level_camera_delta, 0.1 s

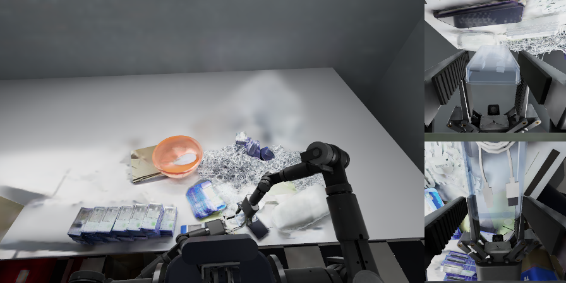R 145 1172 483, -24 97 -5, 33 4 -94, 67. L 140 1193 481, 89 25 37, -37 -4 93, 59. Camera 1280, -1 74 67, 100 1 0

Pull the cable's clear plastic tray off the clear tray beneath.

R500500500500500500501 L501498500500500499489
